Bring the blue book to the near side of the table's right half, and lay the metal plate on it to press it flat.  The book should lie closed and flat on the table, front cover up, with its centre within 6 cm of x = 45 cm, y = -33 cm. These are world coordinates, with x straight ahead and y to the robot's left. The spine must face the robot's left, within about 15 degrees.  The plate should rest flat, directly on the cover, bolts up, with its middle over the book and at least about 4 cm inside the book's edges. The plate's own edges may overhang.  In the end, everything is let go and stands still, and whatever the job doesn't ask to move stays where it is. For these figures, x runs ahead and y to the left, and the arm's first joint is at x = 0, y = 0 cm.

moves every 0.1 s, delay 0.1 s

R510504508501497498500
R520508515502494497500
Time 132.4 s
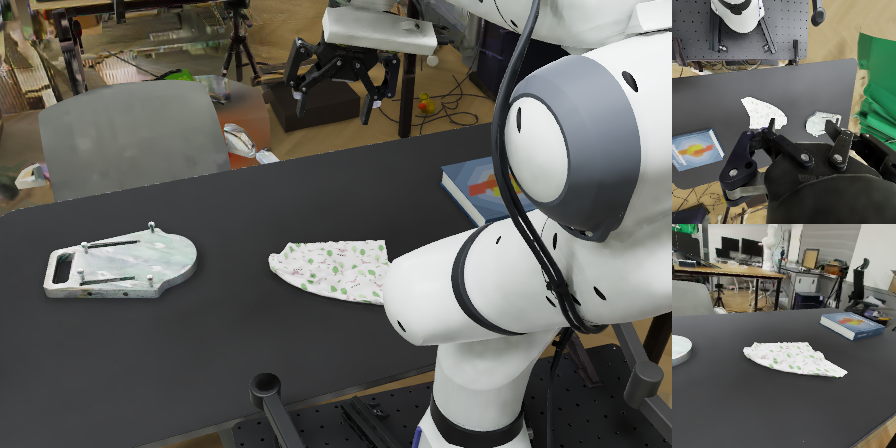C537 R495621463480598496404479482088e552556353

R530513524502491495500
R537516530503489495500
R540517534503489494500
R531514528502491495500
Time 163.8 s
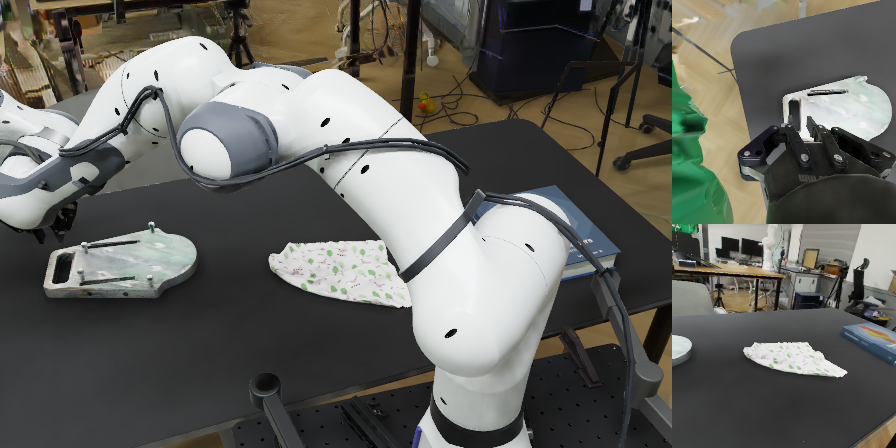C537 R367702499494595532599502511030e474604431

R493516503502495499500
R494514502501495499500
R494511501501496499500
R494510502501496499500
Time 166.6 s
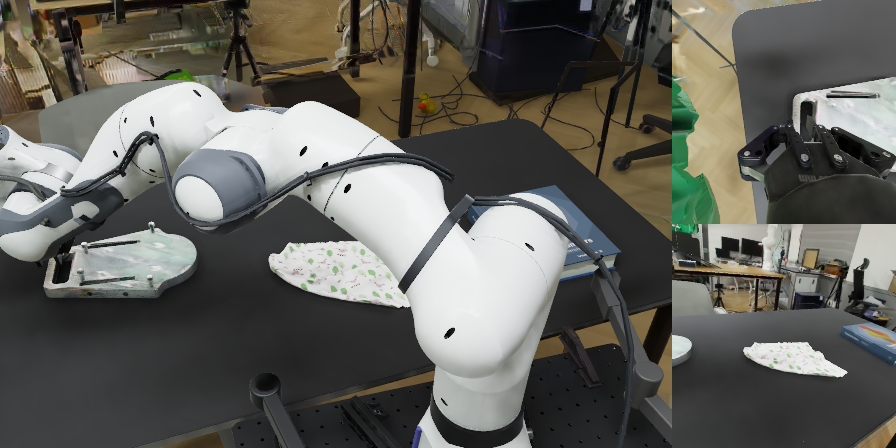C537 R362716500492594533598502518030e471619431

R497513500
R497510500
R497509501
R498509501
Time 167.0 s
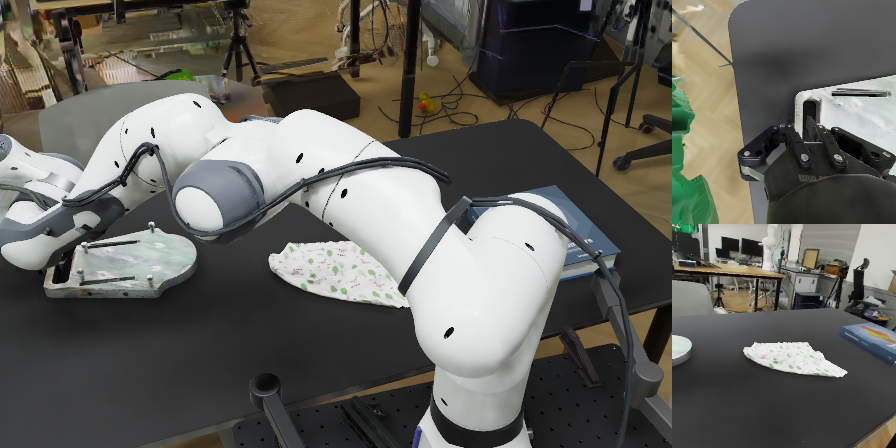C537 R361720500491594533598503518030e470622431

R498509501
R498507500
R498504501
R498502501
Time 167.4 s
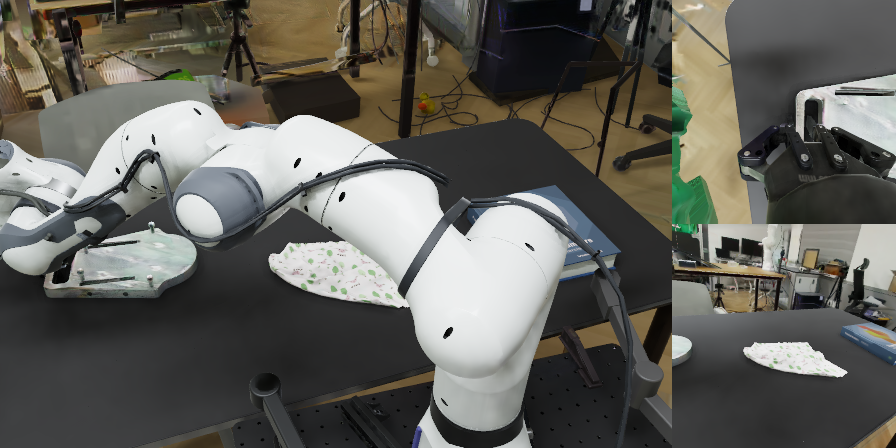C537 R361722500491594533598503518030e470624431

hold
hold
hold
hold
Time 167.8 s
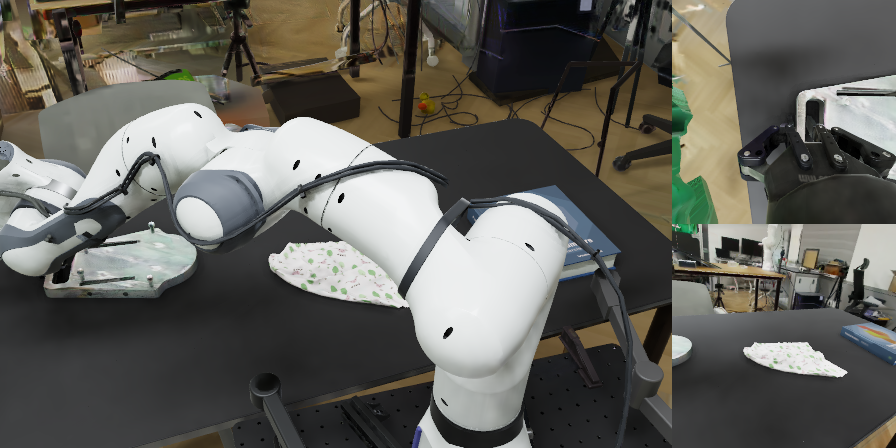C537 R361722500491594533598503518030e470625431

hold
hold
hold
hold
R501500499500500500469
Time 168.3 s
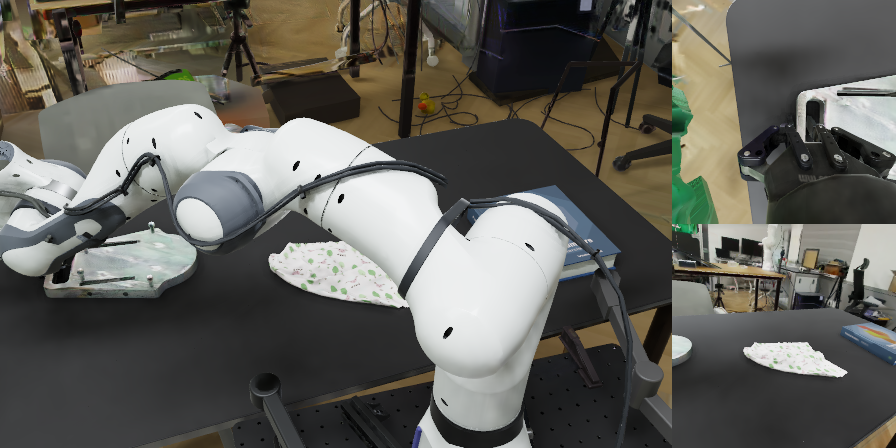C537 R361723500491594533598503518030e470626431

R501499499500500500469
R501499500500500500472
R500499499500500500483
R500499499500500500484
